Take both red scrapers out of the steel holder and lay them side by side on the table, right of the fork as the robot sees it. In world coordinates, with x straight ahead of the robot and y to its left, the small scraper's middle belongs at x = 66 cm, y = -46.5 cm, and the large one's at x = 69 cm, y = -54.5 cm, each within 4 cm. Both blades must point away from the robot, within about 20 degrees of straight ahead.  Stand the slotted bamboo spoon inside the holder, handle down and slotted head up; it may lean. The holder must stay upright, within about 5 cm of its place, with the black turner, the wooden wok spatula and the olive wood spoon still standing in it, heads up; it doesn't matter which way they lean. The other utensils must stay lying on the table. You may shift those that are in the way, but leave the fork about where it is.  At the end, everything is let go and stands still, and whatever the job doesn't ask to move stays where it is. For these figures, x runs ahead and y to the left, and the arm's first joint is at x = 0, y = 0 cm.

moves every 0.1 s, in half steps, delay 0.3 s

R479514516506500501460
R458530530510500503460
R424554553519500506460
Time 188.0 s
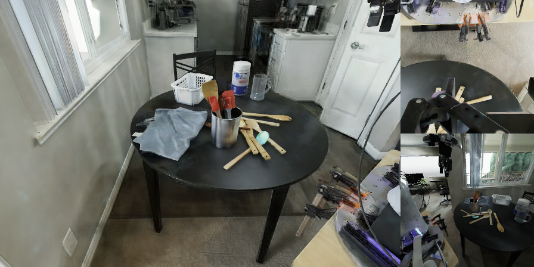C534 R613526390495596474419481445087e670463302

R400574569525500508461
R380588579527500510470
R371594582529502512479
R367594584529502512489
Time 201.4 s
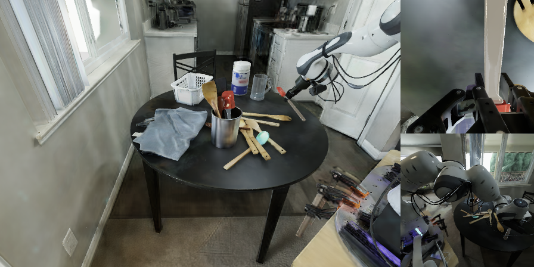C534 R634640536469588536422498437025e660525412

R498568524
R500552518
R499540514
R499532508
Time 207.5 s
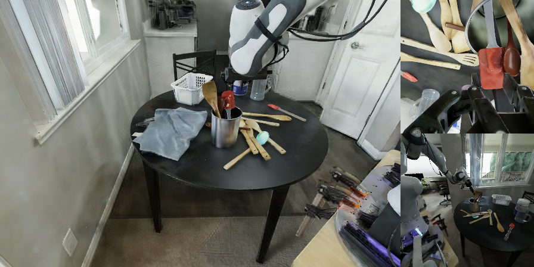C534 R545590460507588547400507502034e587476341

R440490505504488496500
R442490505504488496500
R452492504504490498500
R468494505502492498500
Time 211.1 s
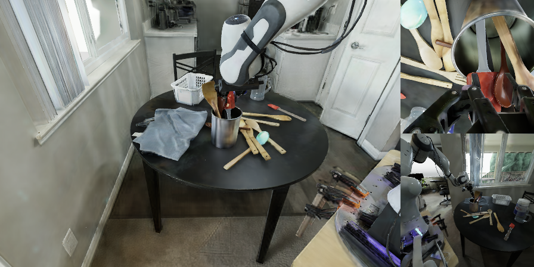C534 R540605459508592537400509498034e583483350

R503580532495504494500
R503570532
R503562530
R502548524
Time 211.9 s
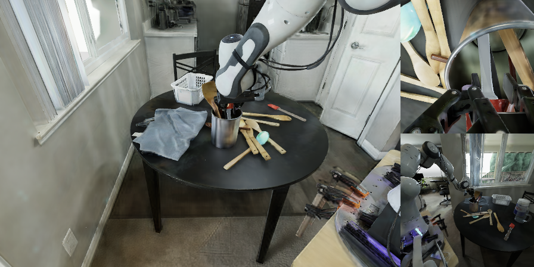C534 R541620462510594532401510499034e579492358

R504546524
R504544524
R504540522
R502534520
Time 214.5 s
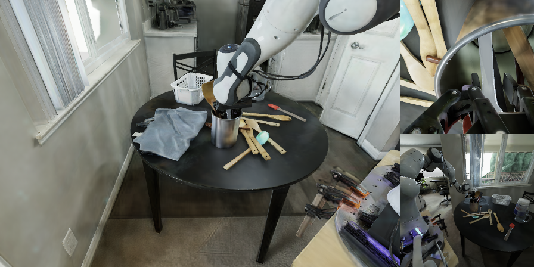C534 R541628467511594533401511500034e576499361

R503502494
R503500494
R503500494
R502500496
R500500498500500500466
R498500498500500500466
R498500500500500500469
R498500500500500500478
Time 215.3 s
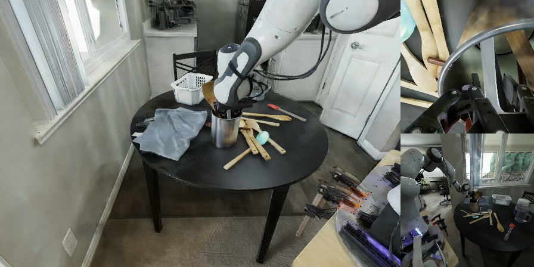C534 R542628466511594532401512500032e576499361

R500500502500500500480
R500500502500500500480
R500500502500500500480
R500500502
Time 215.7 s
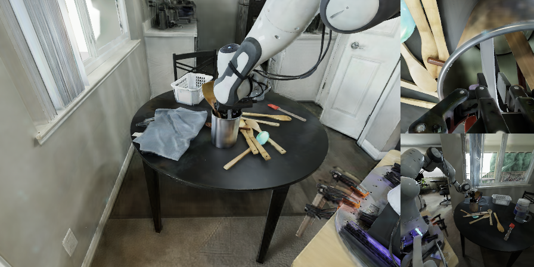C534 R541628466511594532401512500020e576498361

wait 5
R499480506
R499460512
R504432518
R510412521
R512384523
R510362521
R507344511
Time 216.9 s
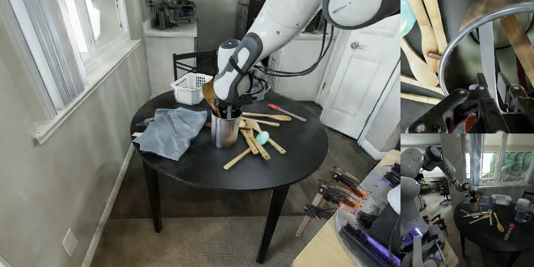C534 R541623468510594533401510501020e578496361

R502334504
R500344498
R497358494
R497392494
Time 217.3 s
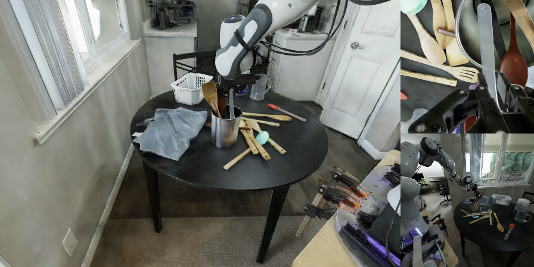C534 R542603473510594533401510501020e583487359

R498420496
R498454498
R496478500
R496490502
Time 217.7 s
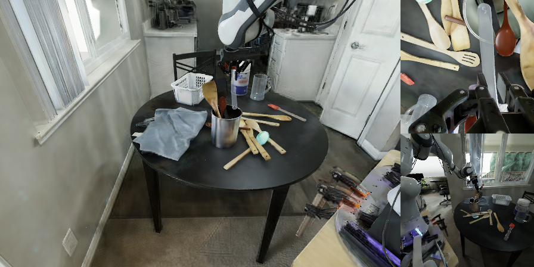C534 R543583473509594532400509500020e590477356

R496494502501500494490
R496494504
R494494505
R495494506
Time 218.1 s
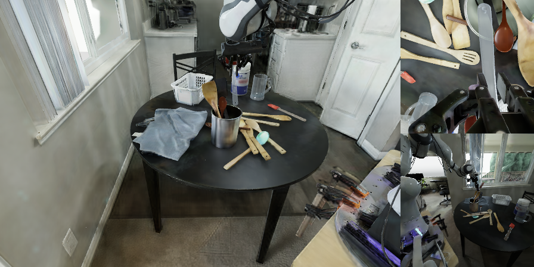C534 R543579472509595531400509500020e592475355

R495496506
R497500508
R499502506
R501504506
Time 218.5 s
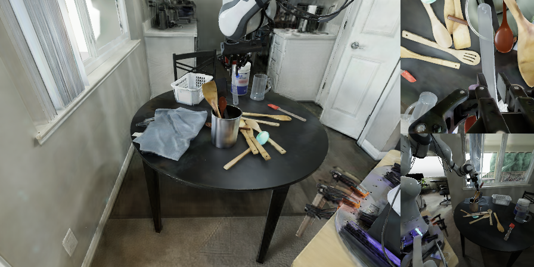C534 R542579472510594531401511499020e592475355

R500504504
hold
hold
hold
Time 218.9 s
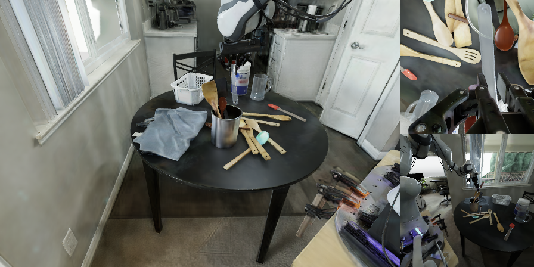C534 R542578473511594532401512500020e591476355

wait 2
R527500512500496500490
R552500526498494500490
R595502550498488498490
R630506565496482498490
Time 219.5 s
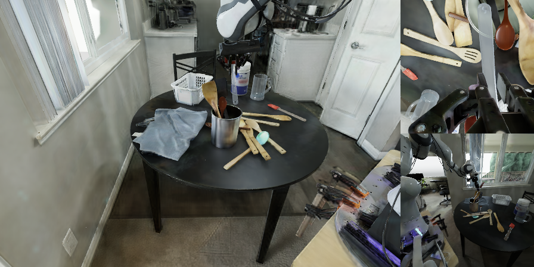C534 R542579473512594532401512500020e591476355

R651514575496478498490
R657522577494474501490
R649536569494472503490
R640546566494472505490
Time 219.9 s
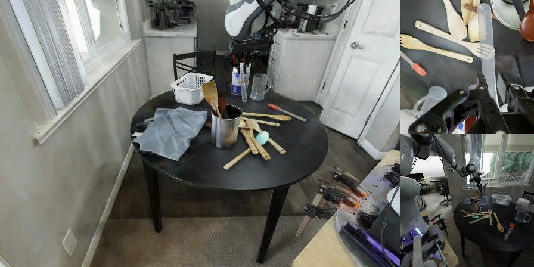C534 R556579481514594532401516498020e593476360

R632556563495472506490
R628562565495472506490
R629566571496474504490
R629570577498474502490
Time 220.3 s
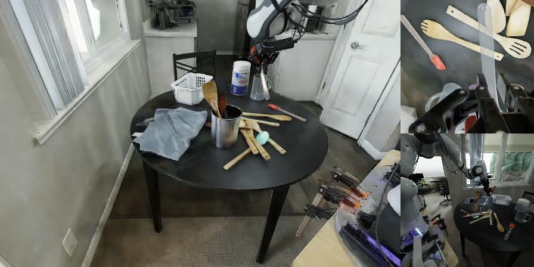C534 R582584495515594530403520488020e600477370

R628570585498474502490
R626570591500474502490
R629570597500474502490
R629570601502474500490
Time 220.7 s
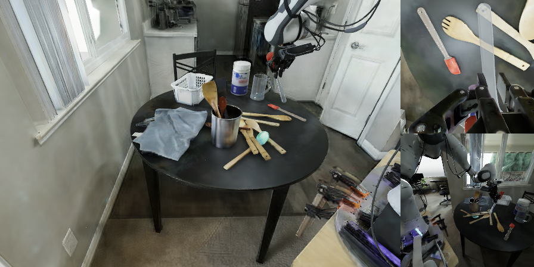C534 R604593504513595527405519476020e607480381

R629570603502474500490
R630570605502474500490
R619576600502476502490
R611582595502478502490
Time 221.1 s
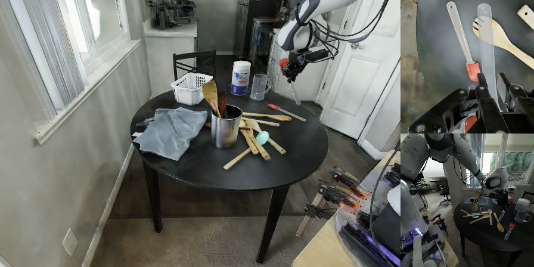C534 R627602515512596525408520466020e616487393

R577598578500484504490
R546610562500488504490
R511610557511490509490
R489606559519488514490
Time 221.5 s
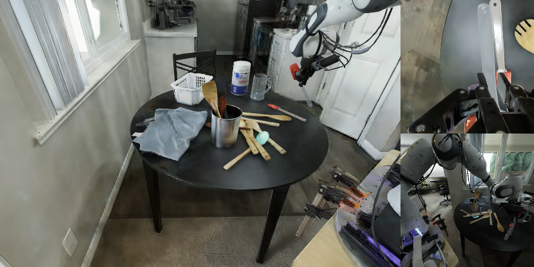C534 R648613526512596525412522457020e627499404

R478582568532488519490
R480560572540488523490
R486544571542488524490
R492538565542490524490
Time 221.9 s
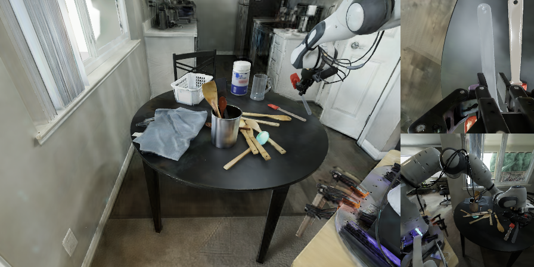C534 R652628532509596528414521454020e633513410

R495538559544490522490
R499542554544492520490
R502546550544494520490
R506548546542496518490
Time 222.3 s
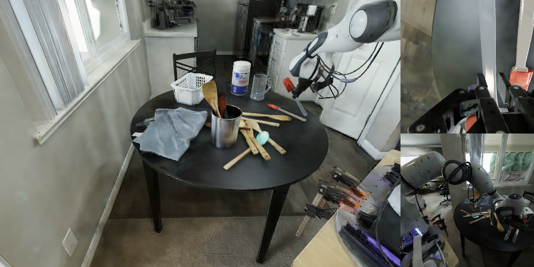C534 R648635540496590544414519452020e641521413

R512554543540496519490
R516558543537498515490
R519560538531500509490
R521558534527504506490
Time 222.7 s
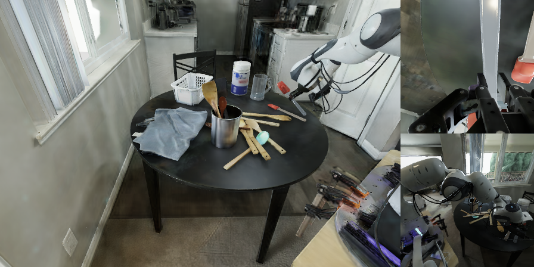C534 R645641546483579558415518451020e652532413

R521554530520506500490
R516550525516506497490
R514536519512504495490
R507522513508502495490
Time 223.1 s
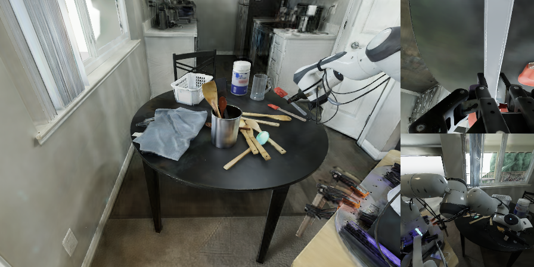C534 R646648550475570566415516451019e658547412

R503512510506500495490
R501506506
R498504504
R498504502
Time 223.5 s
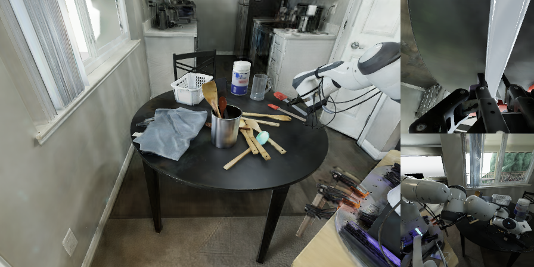C534 R648653552477568570414519453019e655557410

R496504500504498498515
R496504500502500500515
R498504500502500500515
R500502500500500500508
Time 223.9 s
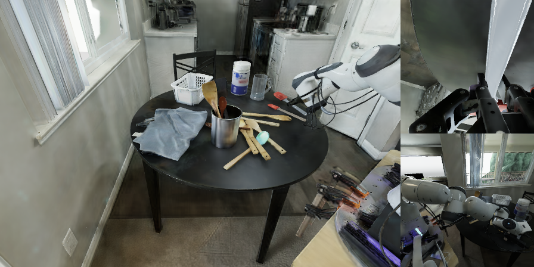C534 R648653553477567570414520453019e654559409

hold
hold
hold
hold
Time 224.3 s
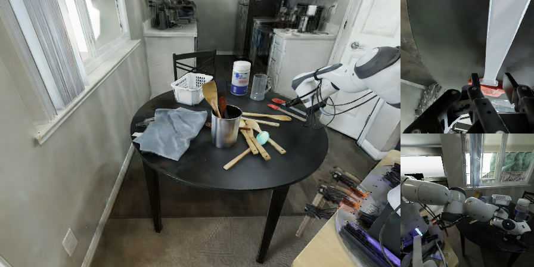C534 R648654553477567571414521453034e653560409

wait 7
R503470488
R506440477
R495418442494502499524
R482408405486504497524
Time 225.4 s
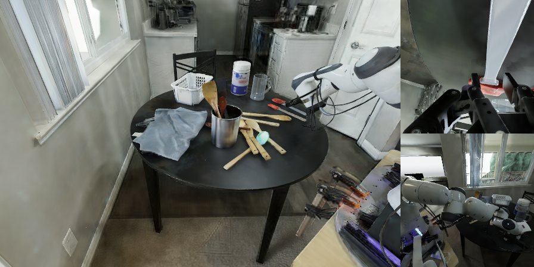C534 R648653553477567571414521453034e654559409

R453430356474504496521
R416470301459504496512
R386522247445502495500
R372562208437504493500
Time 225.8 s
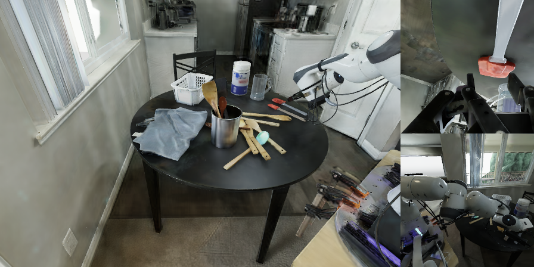C534 R650640553481565573412522457050e659546411

R381574191435508490500
R403558193439510487500
R429522221446514485500
R447482260456516484500
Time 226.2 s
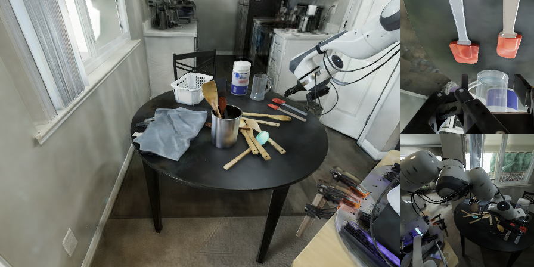C534 R635633536480575563412515455058e656521411

R449460284459518486500
R442456292459518490500
R436456295461518491500
R432462295461518491500
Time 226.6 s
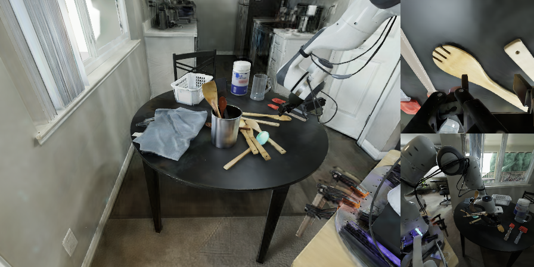C534 R619643499487590541411508455058e637502407

R438470301463516491500
R443478310463516491500
R460500345471512494500
R477520378480510496500
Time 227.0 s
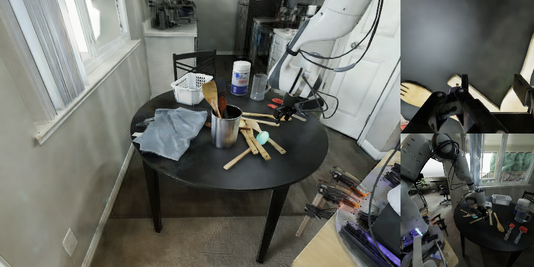C534 R608640476492597525409504458058e616490395

R499544416488508497500
R509560445492506497500
R511570465496506498500
R508576479
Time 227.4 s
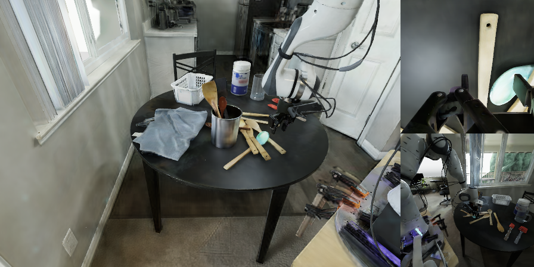C534 R596640451497600509407500463058e604484383

R505568494
R504558504
R503546510
R503540512
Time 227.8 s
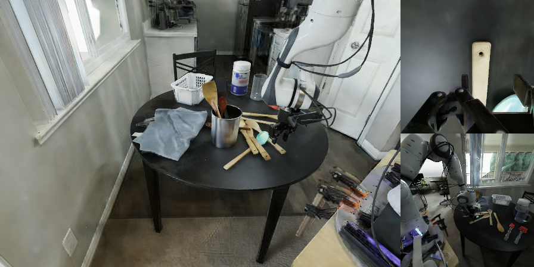C534 R597649444497600504407499464058e603488386

R503528512
R503518510
R503510510
R503506508
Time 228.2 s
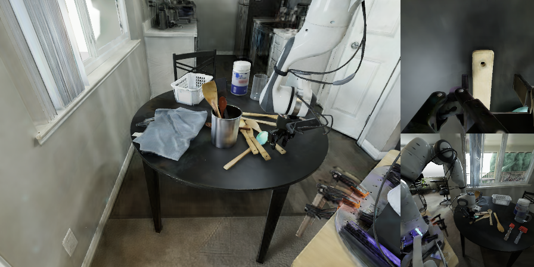C534 R597655444498600504406499465058e603493390

R503504508
R505506506
R504506504
R504506502
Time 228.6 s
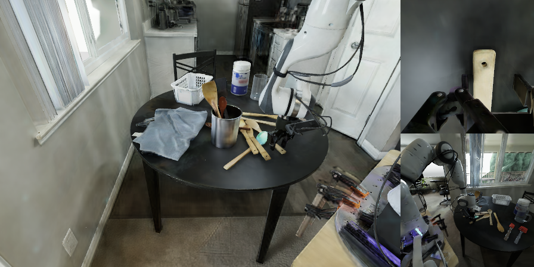C534 R597656444498600505406499465058e603494391

R502504502
hold
hold
hold
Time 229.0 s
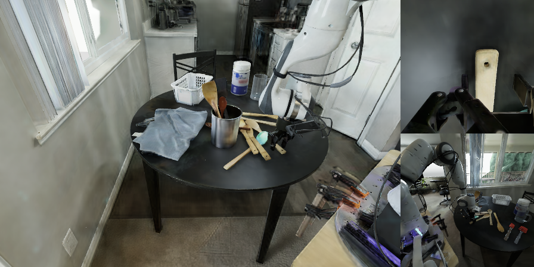C534 R597657445498600506406500465058e604495392

hold
hold
hold
R500498498500500500460
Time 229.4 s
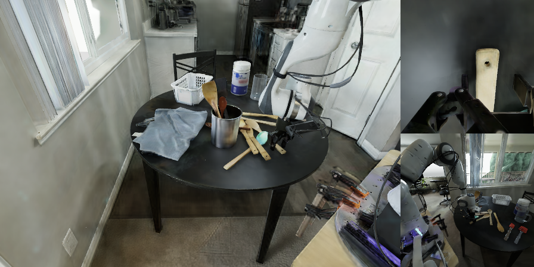C534 R597657445498600507406500465058e604495392

R500498498500500500460
R500498498500500500460
R500498500500500500460
R502498500500500500464
R502498500500500500473
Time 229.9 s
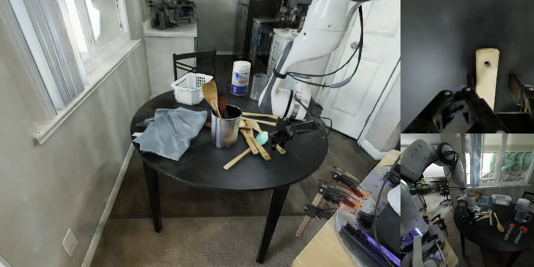C534 R597657445498600507406500465041e604495392

R502498500500500500476
R502498500500500500476
R502498500500500500476
hold
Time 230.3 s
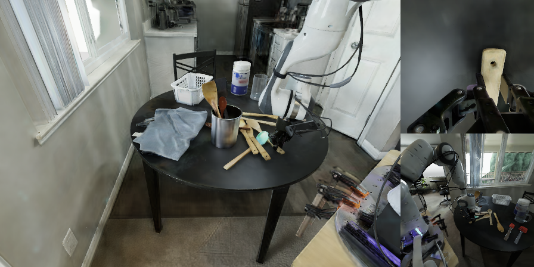C534 R597657445498600507406500465024e604495392

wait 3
R508496479
R514492459
R519494442
R522494432
R519494446
R515494463
R508494477
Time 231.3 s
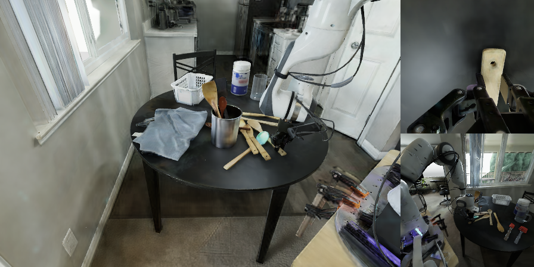C534 R599657442498600508406501466024e606494393

R505494484
R501494486
R501494490
R499494494
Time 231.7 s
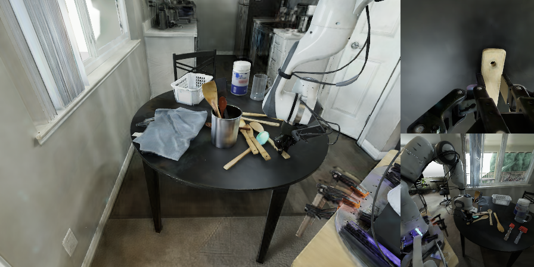C534 R601657438498600507406500466024e609493394

R500494500
R498496502
R498498502
hold
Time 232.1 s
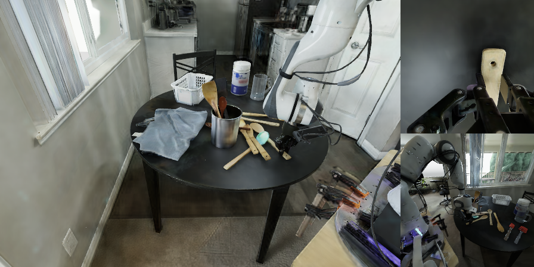C534 R601657436498600506406500465024e609493393

hold
hold
R500502500500500500522
R500502500500500500522
R500502500500500500522
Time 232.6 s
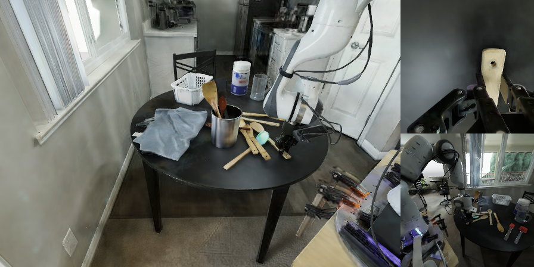C534 R601656436498600507406500465024e609492393

R500502502500500500515
R500502502500500500506
hold
hold
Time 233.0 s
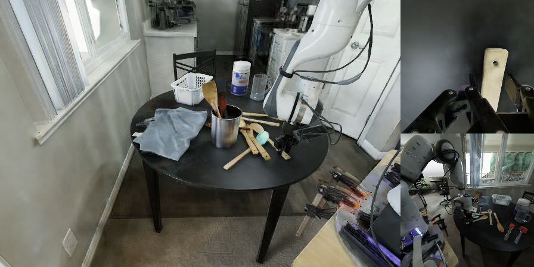C534 R601656436497600507406500465039e609492393

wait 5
R500474502
R501446506
R499406512500498500500
R495374512498496500500
R479370538496484500500
R465378559496474502500
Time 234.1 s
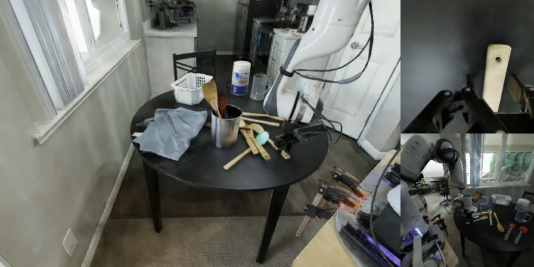C534 R601655437498600508406500465046e609491393

R454416592496464502500
R450452619496456500500
R448482643496450498500
R447502657496446498500
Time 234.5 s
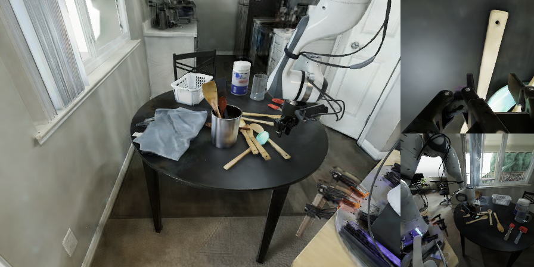C534 R598637447496600509411501455046e607480382

R446516665498444496500
R447526671498442496500
R443530672498442496500
R437530672498440496500
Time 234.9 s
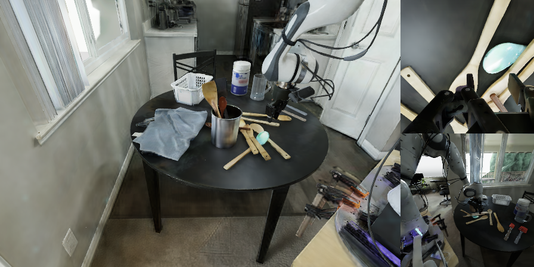C534 R590629466492599508424499435046e608482384

R440528662498444496500
R445528649498450498500
R456528618498460498500
R464530593498468496500
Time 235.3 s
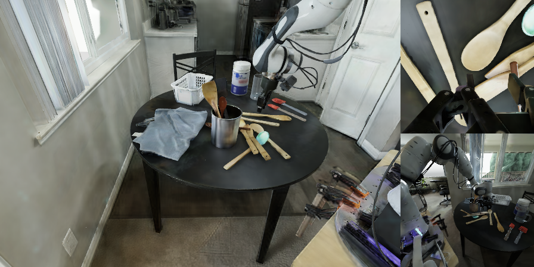C534 R582629489490599506445500416046e609493394

R477528558498480496500
R483526534497488494500
R489522515497492494500
R492518505497494494500
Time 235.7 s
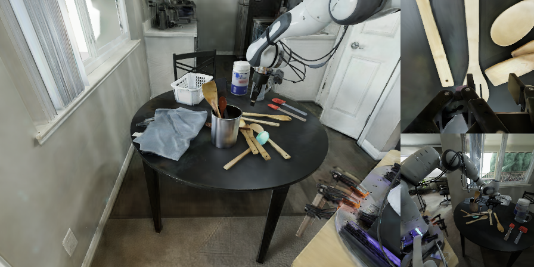C534 R577630506488599505462500408046e611507402

R494514501497496494500
R496512498495496494500
R496512498498498496500
R498510500
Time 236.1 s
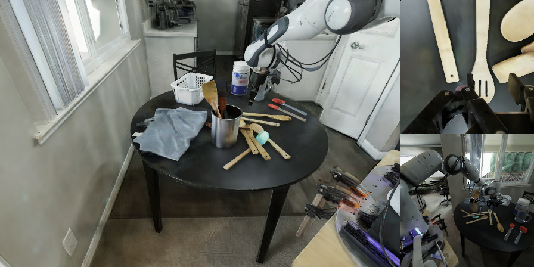C534 R575631509488599505465501406046e611512403

R500506500
hold
hold
hold
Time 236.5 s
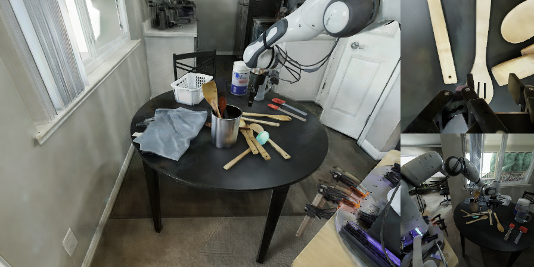C534 R575633509490599504467500406046e610514404

hold
hold
hold
hold
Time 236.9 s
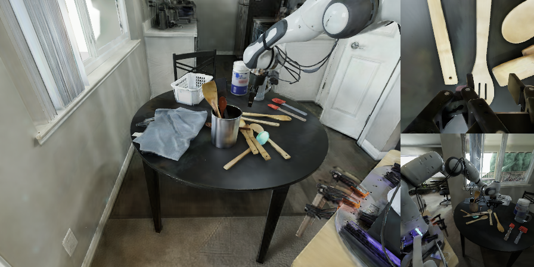C534 R575633509490599504466500406046e610514404

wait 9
R502522496
R502546496
R504576496
R502594500
R501588508
R494580521
